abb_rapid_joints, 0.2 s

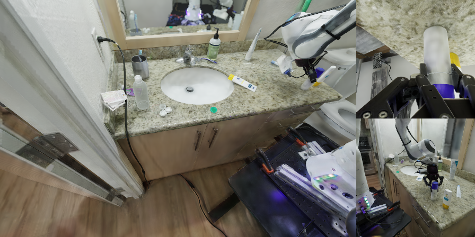R joints -10 15 -18 -133 -48 121 139, 322 -347 67, -50 -51 -70, 71 -70 0, 35. Camera 148 584 495, 53 -34 -78, -51 -86 3
MoveAbsJ [-10.3,14.7,-18.5,-132.8,-47.6,121.1,139.1], vmax, fine, tool0;
g_MoveTo 35.4;

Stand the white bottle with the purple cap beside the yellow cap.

MoveAbsJ [-9.4,11.7,-17.7,-132.9,-46.5,118.0,138.2], vmax, fine, tool0;
g_MoveTo 0.3;
